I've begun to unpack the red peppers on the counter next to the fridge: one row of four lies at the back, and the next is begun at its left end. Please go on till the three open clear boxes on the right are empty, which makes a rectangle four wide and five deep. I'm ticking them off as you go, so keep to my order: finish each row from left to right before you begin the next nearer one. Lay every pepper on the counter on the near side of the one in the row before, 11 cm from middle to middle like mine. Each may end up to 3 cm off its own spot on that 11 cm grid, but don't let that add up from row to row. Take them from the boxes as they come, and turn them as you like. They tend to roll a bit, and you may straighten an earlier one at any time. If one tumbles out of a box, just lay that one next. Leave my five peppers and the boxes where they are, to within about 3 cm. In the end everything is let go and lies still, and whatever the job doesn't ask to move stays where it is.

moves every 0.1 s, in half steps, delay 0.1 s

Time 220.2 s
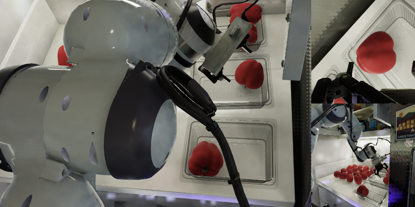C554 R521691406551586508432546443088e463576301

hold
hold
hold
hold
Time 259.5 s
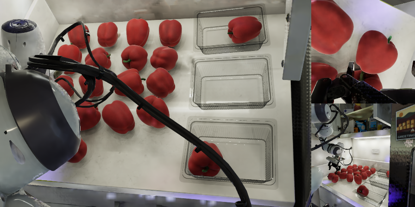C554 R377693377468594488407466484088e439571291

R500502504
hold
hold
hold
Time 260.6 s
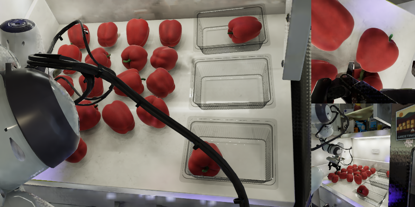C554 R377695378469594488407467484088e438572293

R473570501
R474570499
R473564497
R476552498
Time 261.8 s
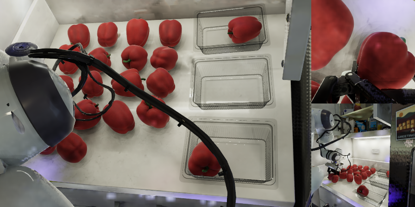C554 R373710377471595488406469483077e434576301

R498494492500502504460
R498494492
R500494491
R502496492
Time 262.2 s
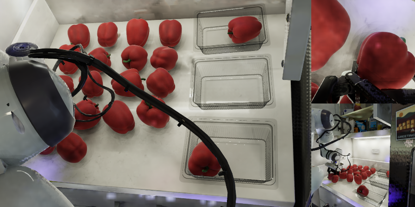C554 R372710377469594488407468485077e434576301

R503496494
R505496497
R504476491
R503456485
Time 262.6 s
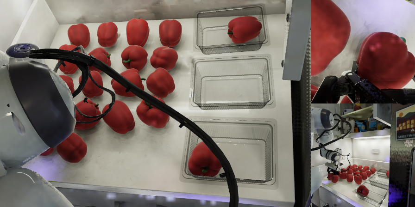C554 R373709376469594488407467484077e435575299

R503460485
R501470486
R502484487
R501496490
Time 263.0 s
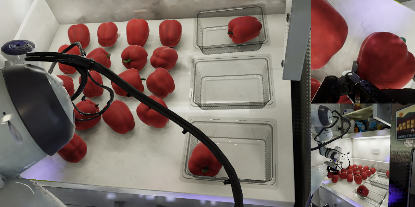C554 R373704375468594491407467483077e436573296

R500500491493500499490
R499500494493500499490
hold
hold
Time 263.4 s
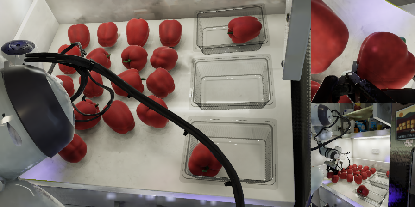C554 R373704374469594488407467483076e436573296

R496498505
R497498506
R497500506
R498502505
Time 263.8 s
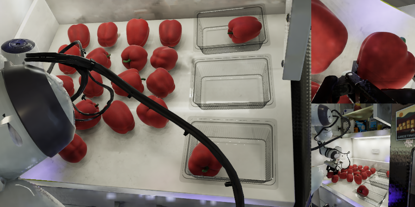C554 R373704374469594488407467484077e436573296

R499504503
R501506502
R501506502
R501506502
R501506502
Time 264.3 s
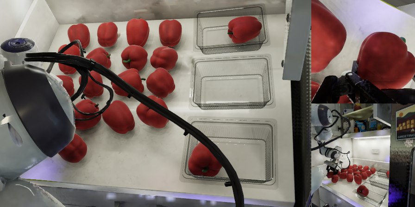C554 R373704374468594488407467484076e436573296

R499504503
hold
hold
hold
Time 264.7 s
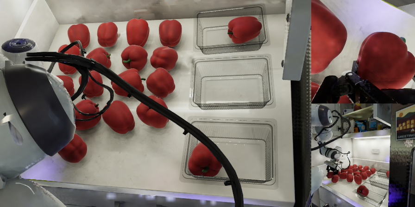C554 R373704374468594487407467484076e436573296

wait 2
R494504490494498485490
R486508480484496472490
R485508481485496474490
R479514487489496481490
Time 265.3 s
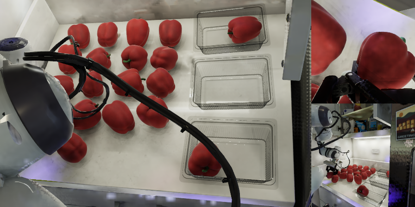C554 R372705372477596482405474484076e434574297

R486520492493498488490
R493524492494498490490
R495522491495498491490
R496516493496500493490
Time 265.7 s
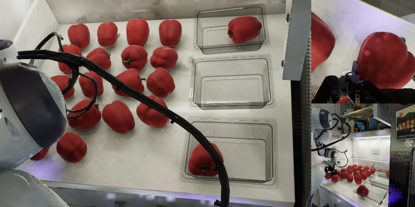C554 R370708371482596479404479484076e432576300

R497514495
R499514498
R500516500
R500514500
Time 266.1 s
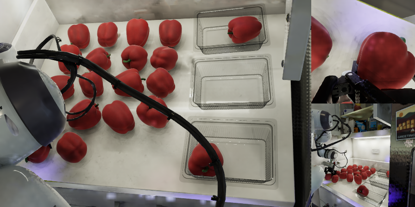C554 R369710370483596478403480485076e431577301

R500510500501498497514
R498506501502498499511
R498502501502498499511
R498502501502498499505
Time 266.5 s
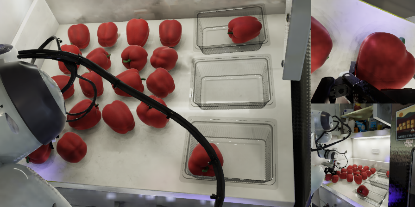C554 R369711370484596478403480485088e430578302

hold
hold
hold
hold
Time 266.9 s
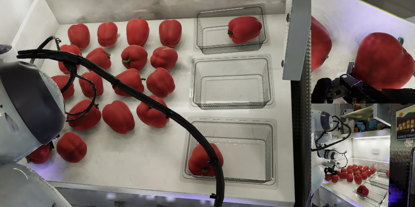C554 R369711370484596478403480484088e430578302

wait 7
R506478506
R509458511
R518422520502502499500
R528390521
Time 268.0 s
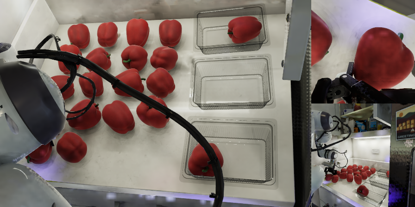C554 R369709373484597480403481484088e431577300

R559374527505512497500
R586372534511522496500
R605406530513526495500
R612440519513526495500
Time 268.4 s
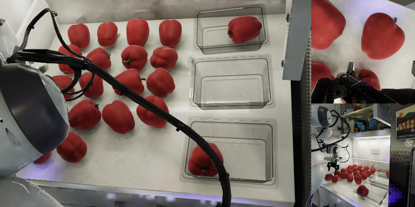C554 R377692382484598488402483491088e435573295

R611468509510524494500
R580486496507516496500
R577494498508516498500
R580496503510518497500
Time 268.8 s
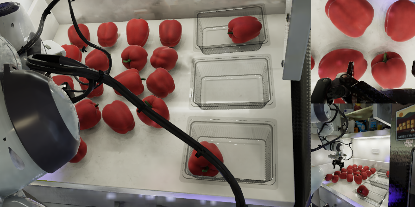C554 R390689386485599493401485500088e440570291

R591496510512520498500
R575494503510516497500
R578492504508516498500
R581492505510518497500
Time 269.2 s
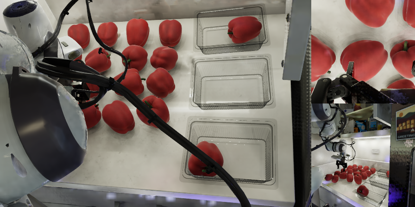C554 R401690390487599500401487509088e442569289

R591492510511520499500
R575492503509516500500
R577494502506516499500
R579494506508518498500
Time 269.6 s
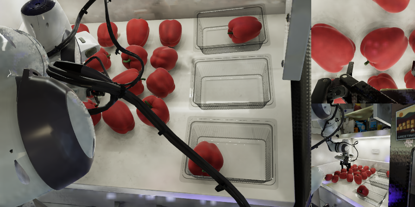C554 R413689394488599505402487517088e444569288

R588494512508520498500
R572494505506516499500
R575494506506516499500
R577494509506518499500
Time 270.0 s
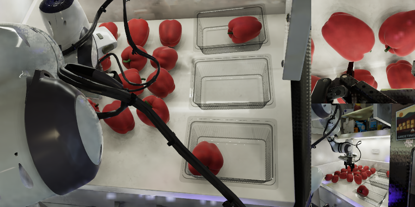C554 R424689398490599510404488525088e446569288

R587494515508520498500
R569496509505516497500
R570498511505518497500
R572500517503518498500
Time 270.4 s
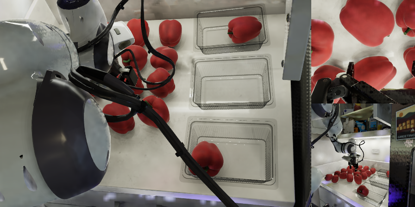C554 R435689402492599514407488534088e448569289

R583502524506520499500
R568504519503516498500
R570506527503516498500
R572506533503518498500
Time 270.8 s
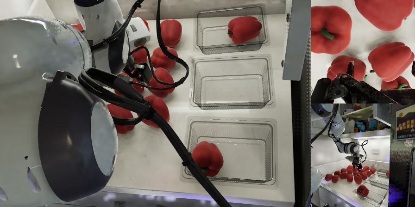C554 R446689405495598517410488542088e450569290

R581504541503520498500
R567504533503516498500
R569506537503518498500
R573506539503518498500
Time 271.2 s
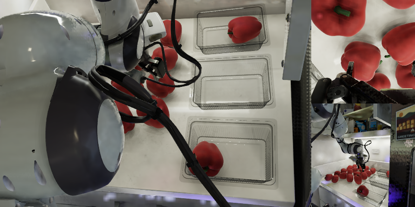C554 R456689410497598520414487550088e451570293

R581506546502520496500
R566506536502516496500
R568506539502518496500
R570506543503518498500
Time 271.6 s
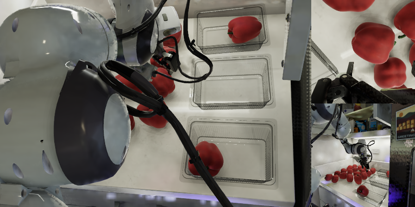C554 R466689415501598522419488557088e452572297

R580506549503520498500
R568506539502516499500
R570506543502518499500
R571508545502518499500
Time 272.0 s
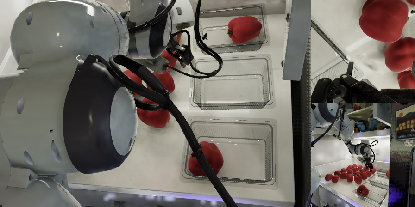C554 R477689421504597524424488564088e453575302

R580506551503522498500
R564508540502516499500
R566508543502518499500
R570508546502518499500
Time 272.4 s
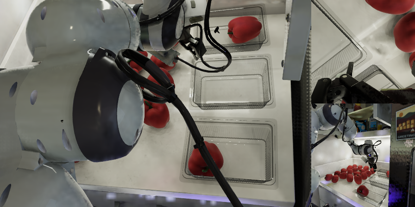C554 R487689427509596525430488570088e454578307

R579506550502522499500
R564506540500516500500
R568508539498518501500
R569510541498520501500
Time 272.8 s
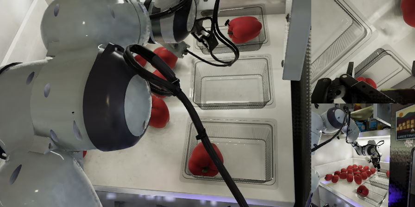C554 R497689434513595527436488576088e456582312

R579508547498522501500
R563508538498518501500
R567510540498518501500
R569510541499520503500
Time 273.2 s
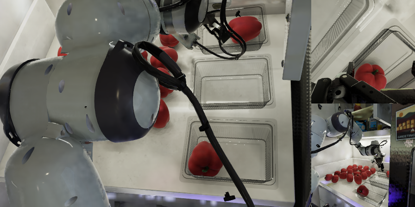C554 R507689439518595526443488581088e458588318

R573510544499520503500
R565510537499518503500
R556510535499514503500
R547510531498510505500
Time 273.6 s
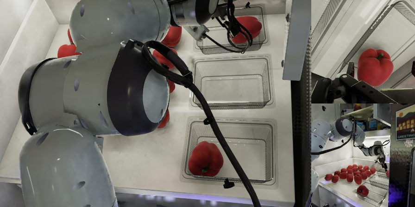C554 R517689445522594526449488585088e460593323

R541508527498508505500
R535508521497506506500
R530508517497504506500
R526508513498504508500
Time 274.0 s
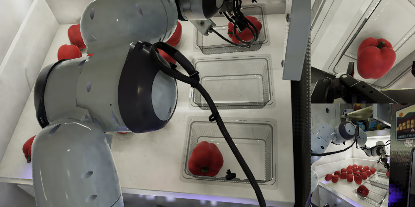C554 R522690449524594525451489587088e462598326

R522508510499504507500
R521508509499504507500
R520508507498504508500
R517508506498504508500
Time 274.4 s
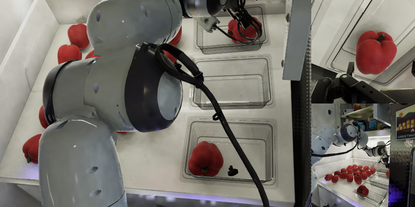C554 R525690451524594526452489587088e463601327

R514506504498502508500
R509506500498502508500
R505506497498502508500
R502506495498502508500
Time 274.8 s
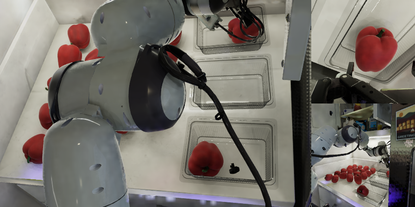C554 R526690452525593525452489587088e464602328

R502506495498502508500
R503508494499502510500
R504506495498502508500
R502504496
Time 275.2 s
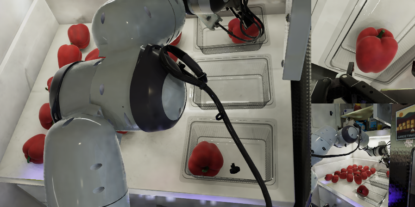C554 R526690451523594524455488588088e464603329

hold
R495502503
R495502503
hold
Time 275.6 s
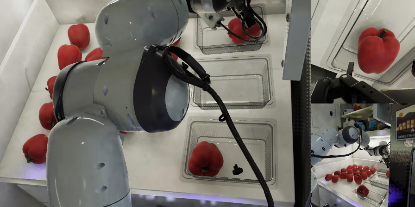C554 R526691451521595524454488588088e465603329

hold
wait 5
R506516510502502499500
R513534523
R519558529
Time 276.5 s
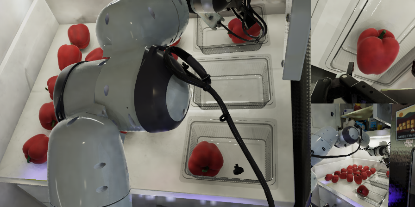C554 R527692452521595524454488588088e466605330

R522576531
R522578531
R523574533
R520558532505502497500
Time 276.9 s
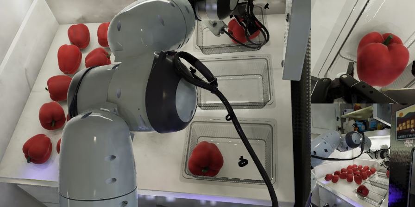C554 R529703454520595522455489588088e468612333

R518544531505502497500
R513528527505502497500
R509518525505502497500
R502506512506502499460
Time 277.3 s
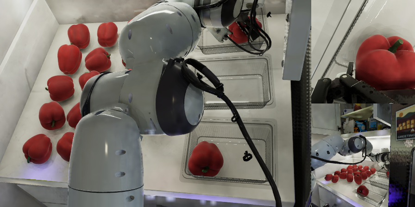C554 R531710456521595522454489588088e470619335

R498496501506502499460
R497492499506502499460
R499494498503502498460
R497494495503502498460
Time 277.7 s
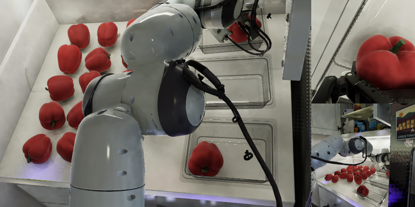C554 R531710457521595524454488588077e470620335

R497496495503502498460
R497496495503502498460
R497496495
R496496493
